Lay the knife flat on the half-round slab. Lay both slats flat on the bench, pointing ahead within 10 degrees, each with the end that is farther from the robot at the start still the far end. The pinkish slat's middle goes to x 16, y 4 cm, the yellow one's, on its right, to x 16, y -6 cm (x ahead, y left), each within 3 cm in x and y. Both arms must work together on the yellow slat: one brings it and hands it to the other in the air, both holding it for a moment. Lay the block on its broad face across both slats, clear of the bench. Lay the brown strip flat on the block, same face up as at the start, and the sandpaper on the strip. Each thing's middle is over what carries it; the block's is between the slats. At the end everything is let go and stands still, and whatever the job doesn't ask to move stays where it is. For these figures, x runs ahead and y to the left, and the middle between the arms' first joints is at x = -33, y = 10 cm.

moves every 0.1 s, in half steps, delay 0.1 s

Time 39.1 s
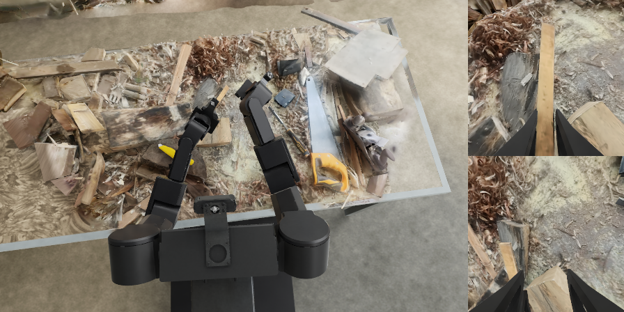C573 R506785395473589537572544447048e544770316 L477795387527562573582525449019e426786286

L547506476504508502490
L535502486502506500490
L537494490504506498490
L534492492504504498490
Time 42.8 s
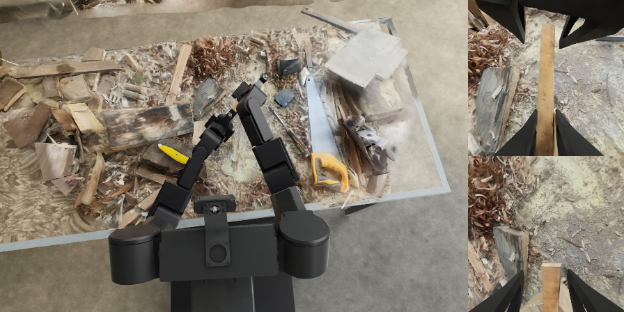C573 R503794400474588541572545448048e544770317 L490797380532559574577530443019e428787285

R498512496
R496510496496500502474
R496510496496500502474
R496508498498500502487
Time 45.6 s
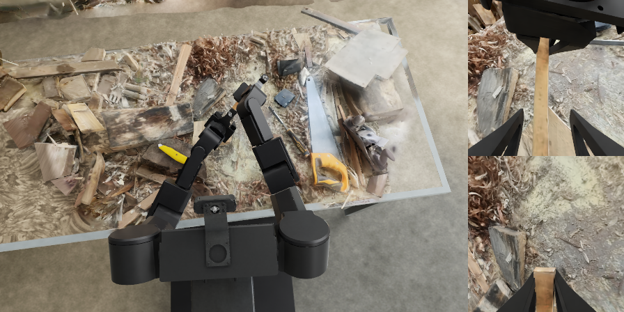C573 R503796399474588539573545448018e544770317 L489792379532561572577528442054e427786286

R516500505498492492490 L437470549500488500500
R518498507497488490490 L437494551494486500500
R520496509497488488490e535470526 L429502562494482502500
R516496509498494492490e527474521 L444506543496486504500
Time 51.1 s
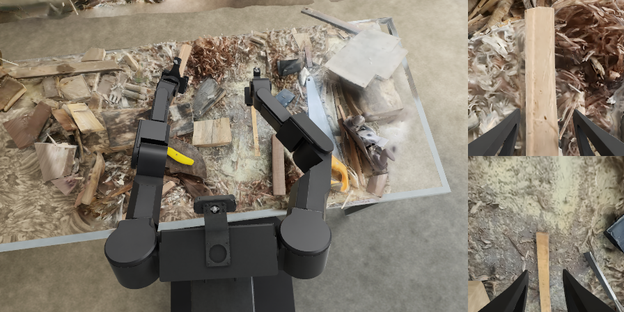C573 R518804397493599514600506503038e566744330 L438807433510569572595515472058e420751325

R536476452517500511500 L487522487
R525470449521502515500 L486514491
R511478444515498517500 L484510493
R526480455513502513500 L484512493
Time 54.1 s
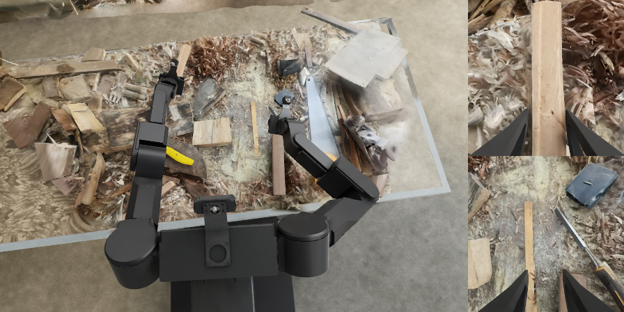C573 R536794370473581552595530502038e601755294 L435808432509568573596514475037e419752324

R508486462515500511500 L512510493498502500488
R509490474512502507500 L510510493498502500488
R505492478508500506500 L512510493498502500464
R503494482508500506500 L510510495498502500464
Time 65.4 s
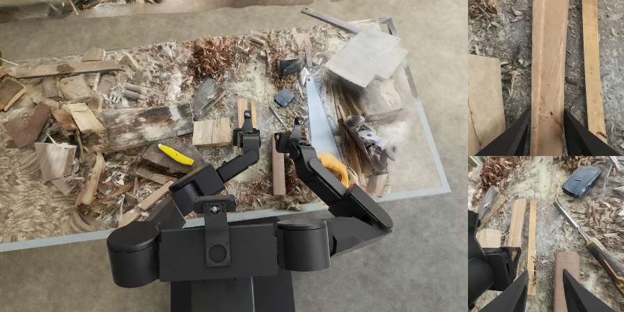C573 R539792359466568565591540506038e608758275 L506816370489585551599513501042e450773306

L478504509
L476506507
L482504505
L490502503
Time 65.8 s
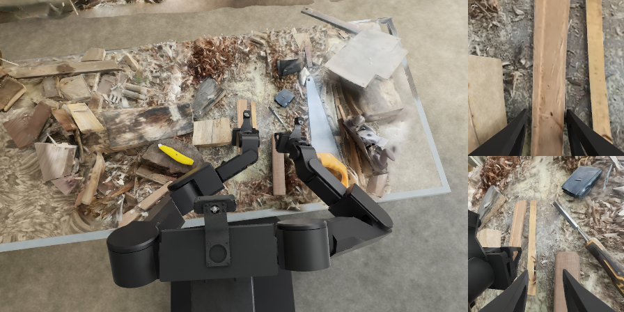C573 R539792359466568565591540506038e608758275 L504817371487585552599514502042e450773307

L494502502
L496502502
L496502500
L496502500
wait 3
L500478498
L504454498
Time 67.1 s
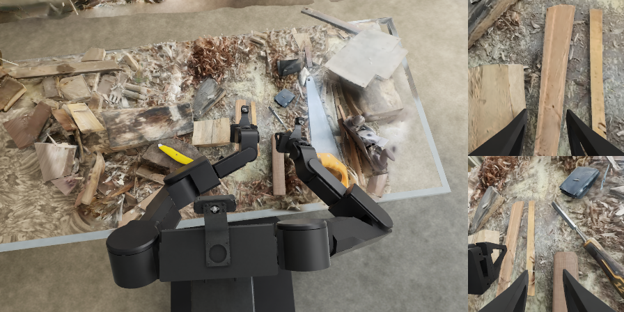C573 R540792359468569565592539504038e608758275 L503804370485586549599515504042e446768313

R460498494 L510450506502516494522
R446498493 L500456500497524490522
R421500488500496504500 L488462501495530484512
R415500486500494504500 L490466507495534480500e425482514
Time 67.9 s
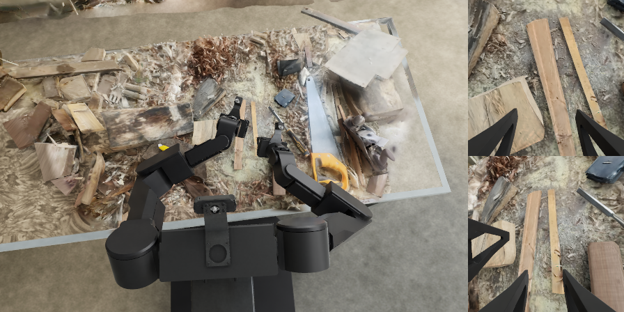C573 R521794356469569566592539503038e596768283 L497796372515590540594499466063e424761318

R411498485502494504500 L480480509493532482500
R413500484502494502500 L477476513495530482500e442472503
R415502484 L477474517495530484500e446464507
R413502484e427532526 L473476519497532488500
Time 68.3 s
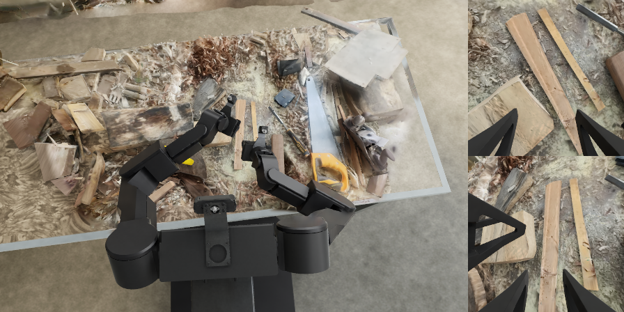C573 R504794352468568566592539505038e583774290 L492793372538589525579483441063e410757317

R416506490e425530522 L475488517493530486500
R419514488 L471494519493528486500
R426516496 L471496523493524488500
R434514503 L475496523493520490500
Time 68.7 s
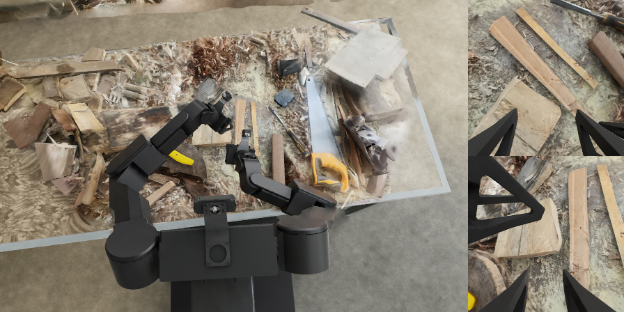C573 R490796350466568565591540505038e571779293 L488792372551586508560471425063e403752318

R450512505 L483498519494514492500
R460512506 L481504517496514492521
R465510510 L481506513494516492521
R466508508 L477508517494510496511e501476516
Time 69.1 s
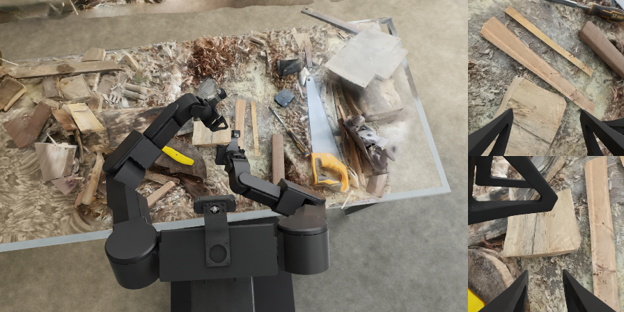C573 R484798351466568565591540505038e564781295 L485792374557582498548465419078e402749319

R470506506 L483506515496508496500e503478516
R478502505e474508499 L488508509498508500500
R480502505e478508497 L496512504496506498500
R480508501 L498512502498508496500
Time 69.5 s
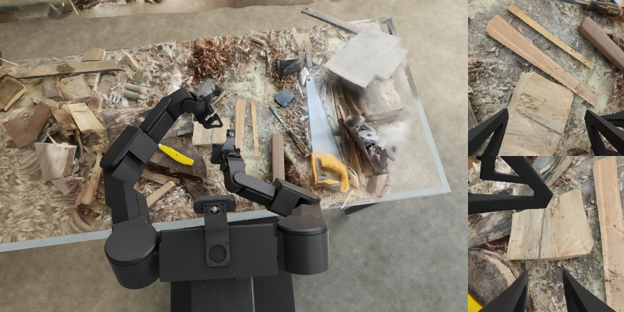C573 R480798352467567566592539506038e560781296 L480793376559580493542462418084e401745321

R482510503 L500510504498510496500
R482510503 L502510504496510496500
R486506503 L508506504498506498500
R490504501 L520502501
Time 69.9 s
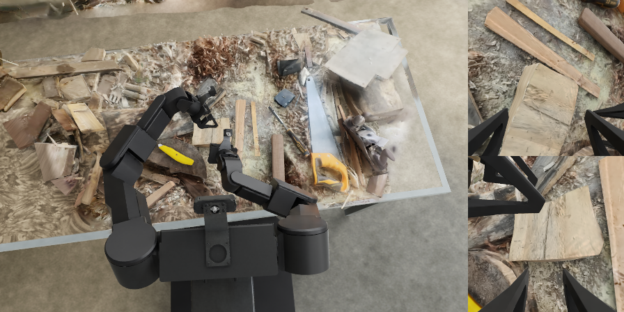C573 R477799352466568565592539506038e557782296 L476795377560579489537460416084e401744322

R494502502 L528498495
R494502502 L530496494
R494502500 L530496494e515494511
R494500500 L530496494e515494511
R494500500 L522496495
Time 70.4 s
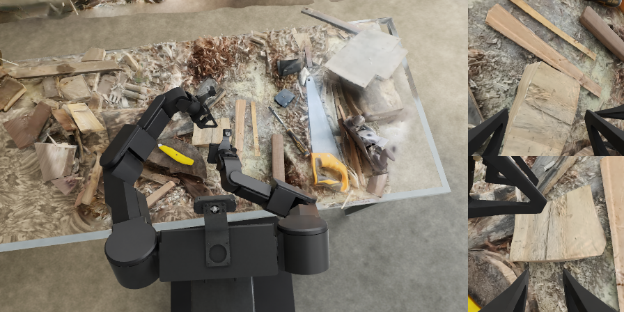C573 R477799353466568565592539506038e557782296 L476795377560579488537460416084e402744322

L514498499
L504500500
hold
hold
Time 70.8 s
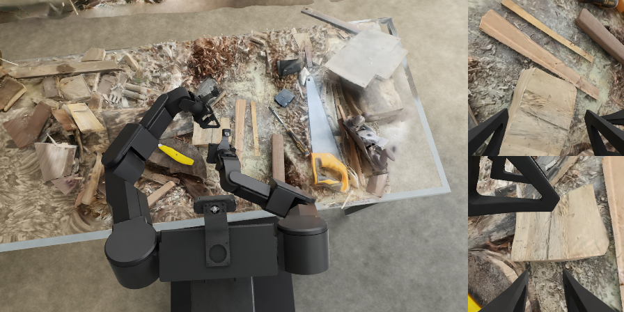C573 R476800353466568565592540506038e556783295 L478795377561579488535460416084e404744323

R500514500 L502514500
R500530500 L502530500
R502550496 L500546498
R502556494496502500500 L498554496
R504552498 L496556494
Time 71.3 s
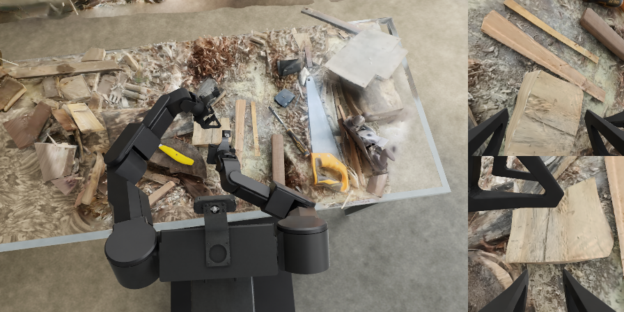C573 R476806353466567566591540507038e556784292 L479800378561578489535461414084e406744324

R504548498 L496556492494500502500
R504534504 L497540488
R502522508 L497526484
R499508514 L497516478
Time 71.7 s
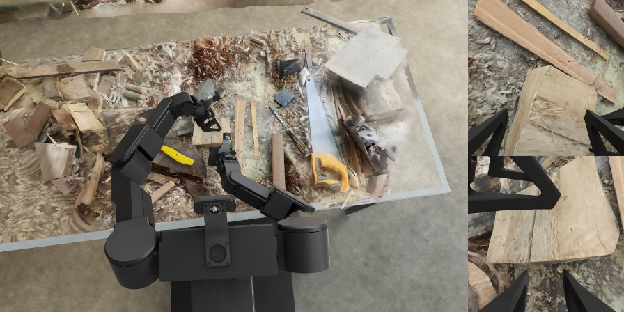C573 R476812354466567566591540506038e556786289 L479806377561578488535460415084e408746324

R499502518 L497510476
R503490522502502498500 L495510476498502502500
R506478530508504498500 L489514475498504502500
R506470532510504501500 L489516473496506502500
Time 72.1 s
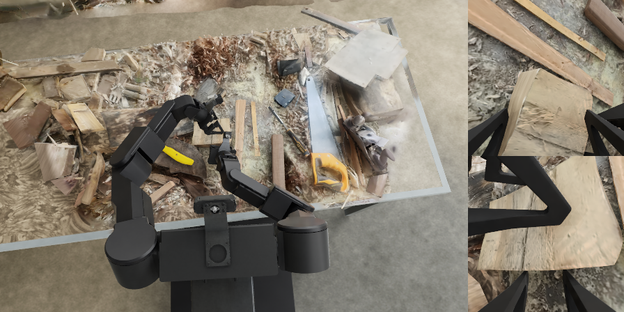C573 R477814356467569565592539504038e555786289 L482806375561578487534460415084e408747323

R508466536512504499500 L492520468496506502500
R510464539514504499500 L494522468494506502500
R510462541514504499500 L496524464494508502500
R510456543516504499500 L498518466494506502500
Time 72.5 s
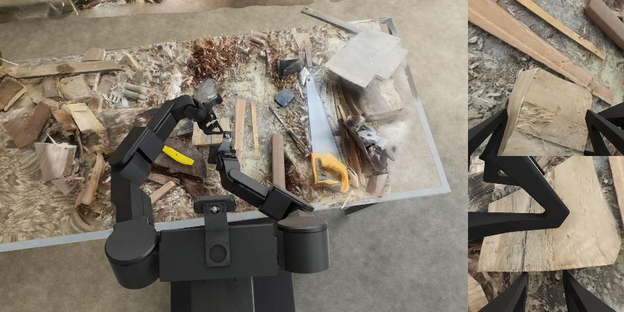C573 R477813356468569565592539504038e555786290 L481806375561578487534460415086e407747323

R510446545518504501500 L500510470496506500500
R512438545516504501500 L504500470496508500500
R516430545516504501500 L504492470496508500500
R518422547518504501500 L507484472498506500500
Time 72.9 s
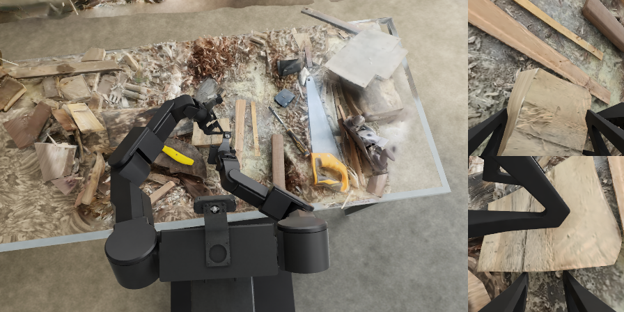C573 R477812355468569565592539504038e555785291 L481804374561578486534459415086e407747323

R520420545518504501500 L511480473498506500500
R526424545518504501500 L515484471496508498500
R530430546518504501500 L519488473496508498500
R526440545516504499500 L513500473498508500500
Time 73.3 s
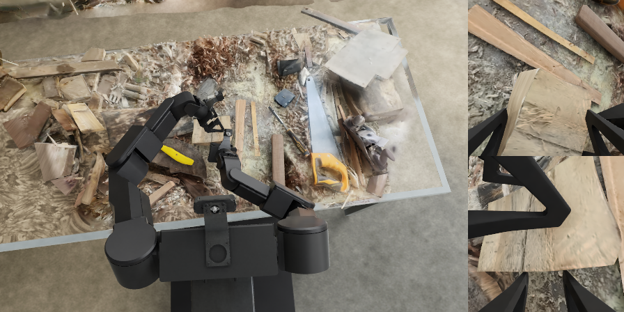C573 R478807356468569565592540503038e556784292 L483799375561578487534459415086e406746323

R520448543516504499500 L510508470498508500500
R518454543518504499500 L506512470496506500500
R518456543516504499500 L506514470496506500500
R518456543516504499500 L506514470496508500500
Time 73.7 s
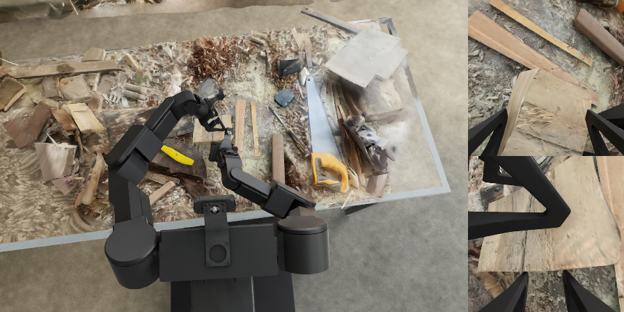C573 R478805356468569565592540503038e557784293 L483798375561578487534460415086e406745323

R518456543516504499500 L504514470496508500500
R518456541516504499500 L504514470496508500500
R518456543516504499500 L504514470496508500500
R536456544516504499500 L521514471496506500500
R552458545516502499500 L539514472496506500500
R578458546516504499500 L569514473496508498500
R596462547514506499500 L592512473496508498500
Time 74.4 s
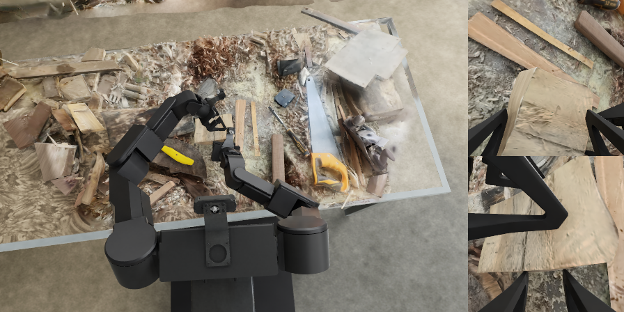C573 R482804356467568566592539506038e560783293 L486798375561579488536460416086e407746324

R574464544512508501500 L572512470496510498500
R572464542512506501500 L570512465496510498500
R582466542512506501500 L576518470494508500500
R576466540512508497500 L574518466494510500500
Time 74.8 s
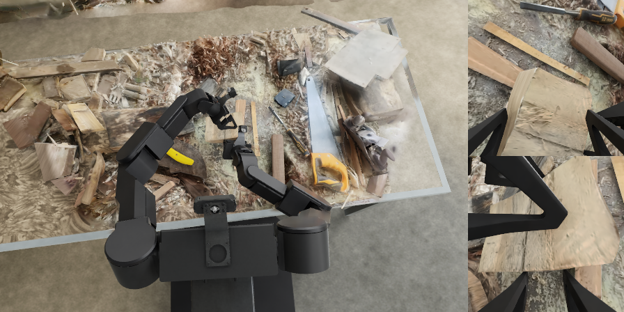C573 R492804358465567565591540507038e570781290 L496797377561578489537460416086e415746326

R576466540512508499500 L580516466496512500500
R580462544514504501500 L580518470496510500500
R576464540514506499500 L572518466496508500500
R572466538514506499500 L574514464496510500500
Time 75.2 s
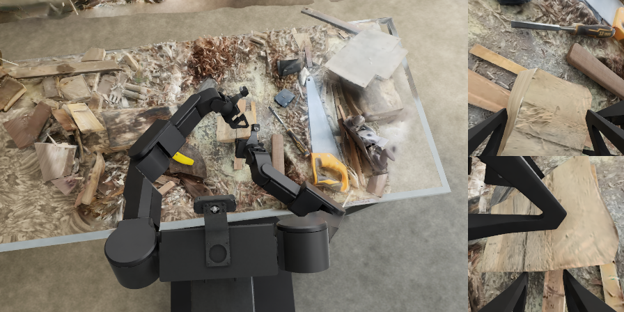C573 R505805359466568565592539507038e581777286 L509797378562578489537459416086e425745329

R570466542514504501500 L570518467496510500500
R568478541514506497500 L572530466496510498500
R550490537512508497500 L560534461496510498500
R530496536510506499500 L536544460494510500500
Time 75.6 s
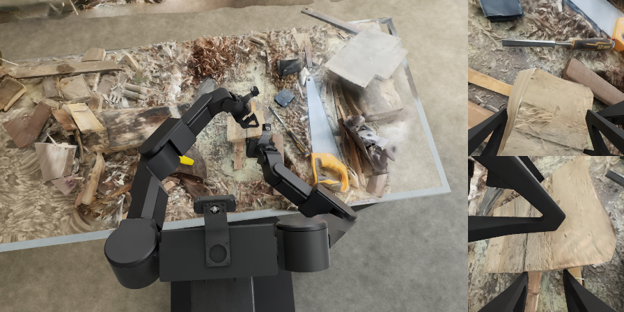C573 R513806360465567566592539509038e587775282 L516799379562578490537460416086e433744330

R522498535510506501500 L528546459494510500500
R519500525506506500500e498504494 L522540465494508502500
R515500515502504500500 L513532471494504502500
R511496513500504500500 L509522478
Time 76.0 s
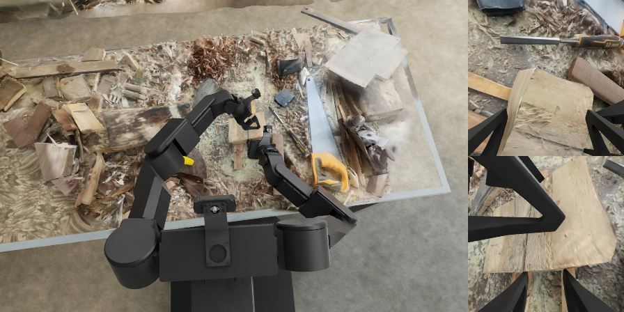C573 R514810360465567565591540508038e588775280 L517804378561579489537460416086e436744331

R510498508500502500500 L505518486498502500500
R506500504500502500500 L504514492498500500500
R504504500498500500500 L500510494498498500500
R500504498 L500510494
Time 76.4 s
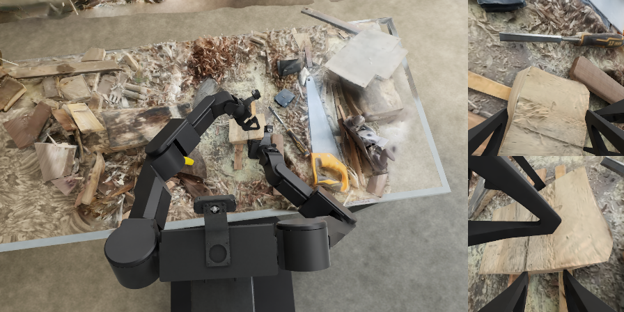C573 R514811360465568565591540508038e587776280 L517805378561579489537460416085e437745331

R502502494 L502508498
R503500490 L500508504
R503498484 L499506510
R503500478 L499504514
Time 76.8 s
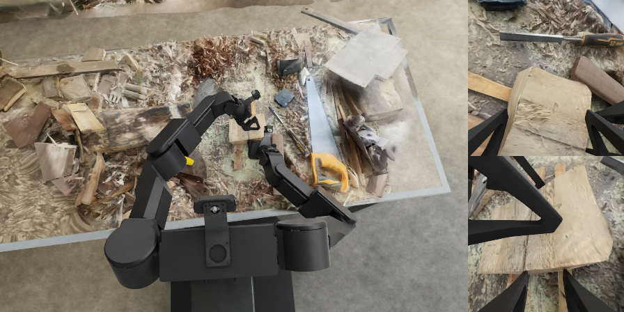C573 R514811359465568564591540507038e587776279 L517806379561578489537459417085e438744331

R499496484 L497500512
R500494492 L496502508
R502494498 L496504502
R502494498 L496504502
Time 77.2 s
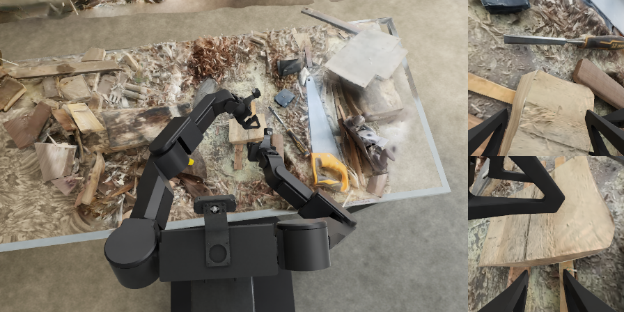C573 R514812357465568564591541507038e587776278 L517806380561578489538459417085e440743331

R502494498
R502494498
R504496498
R504500498
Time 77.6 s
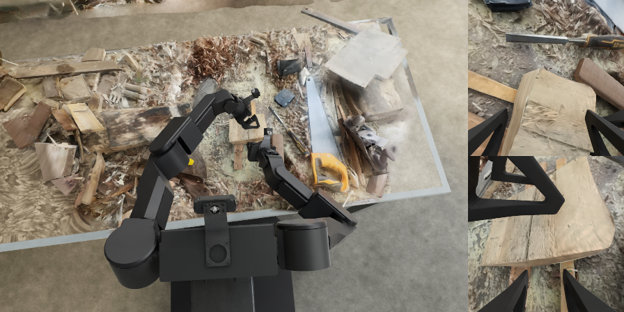C573 R514811357464568564591541507038e588776278 L517806380561579489538459417085e440743331

hold
hold
hold
hold
R505482488500500500536 L498478502
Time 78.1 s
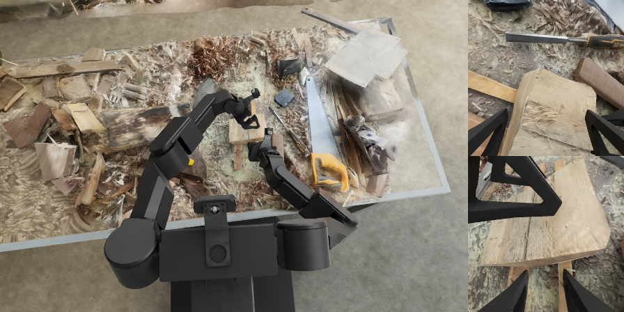C573 R515811357465568564591540507038e588775278 L517806380561579489538459417085e440743331

R507462478500500500536 L498456504
R516456469498500496522 L482432503506500498500
R522458465494500492500 L454428508510496499500
R518468465494498492500 L444438507508496496500
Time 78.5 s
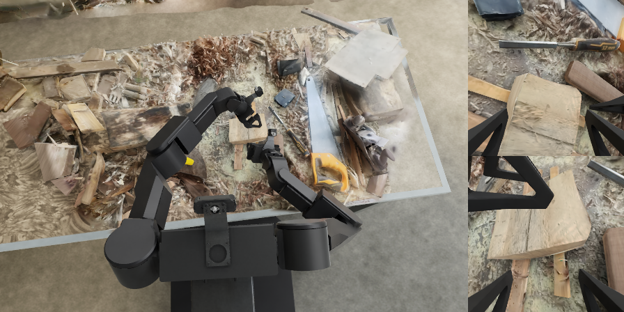C573 R520804352470571563593536504074e592773277 L515797380559580490539461416085e434743331

R518480469493496488500 L440456495510494499500
R526490469489498483500 L437466487512492499500
R531490476489500481500 L421472480512494499500
R516486491497498490500 L439492487506496500500
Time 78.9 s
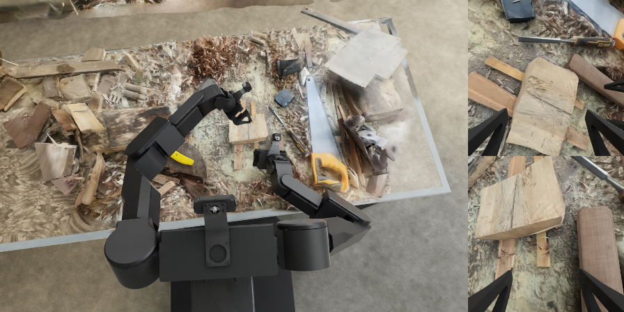C573 R527804344479580556597525500074e597768279 L503790379559581499543467416085e419743329

R514488491497498490500 L447488487508496500500
R527496479489500483500 L441480487510492501500
R533492478489498481500 L419476482512490499500e416522454
R518490491497498488500 L430488490508492500500e438518463
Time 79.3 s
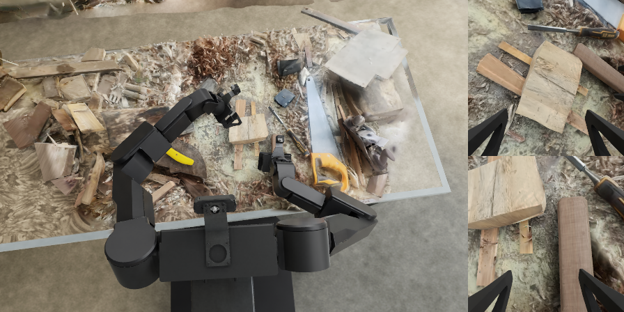C573 R532803341487585551599517498074e600765282 L495788378558581505546472416085e409745325

R514496491495500490500 L443486485506494498500
R521500485489500485500 L441478485510492501500
R529498485489500481500 L417474484514490501500
R518496495495500488500e503488514 L432488491508492500500
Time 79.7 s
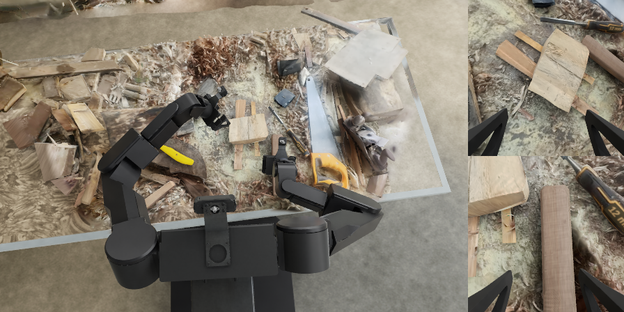C573 R538804336498590544600504496074e602760285 L482784375557581514551479417085e397746318

R504510500e499508490 L442488489506492500500
R504522502 L451482487508494500500
R508530496 L439482485510494503500
R508524500498502498500 L436488493508490502500
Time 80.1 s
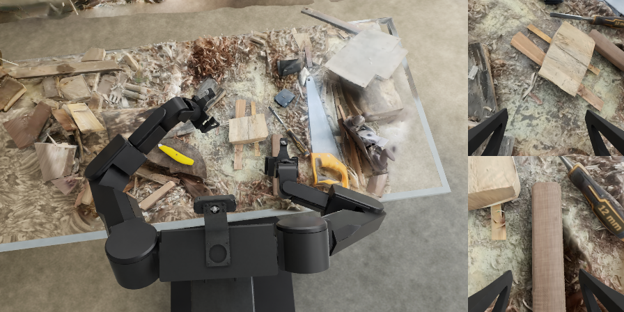C573 R539805336499589545600502498074e603759285 L475782374556581519554482417085e389746313

R506520502 L456490490506494500500
R502514502 L466492490504496500500
R502510502 L468492492e479508475
R500506502 L466494494504494500500e479508475
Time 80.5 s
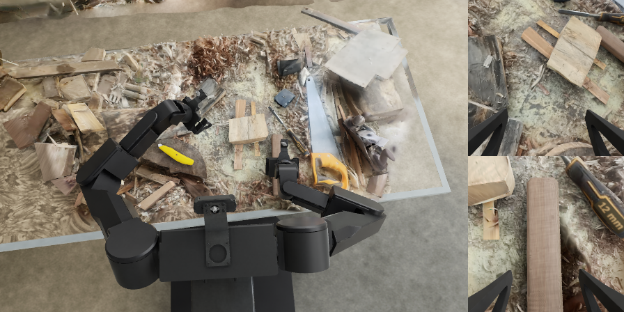C573 R540807336500589545600501498074e603760284 L469780373555580523556485419085e384745310

R500506502 L468496494504494500500
R498506502 L468496492
R500506502 L468494496504496502500
R498504502 L470494494504496500500
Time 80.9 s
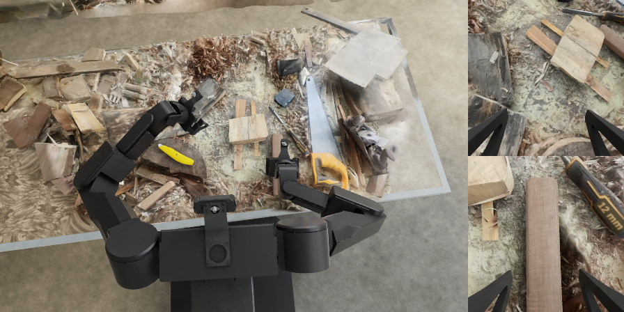C573 R540807336500589545600501497074e603760284 L466780373554580526558487419085e382746307

R496502500 L474496495
R496502500 L480498495
L484498497
L484498497
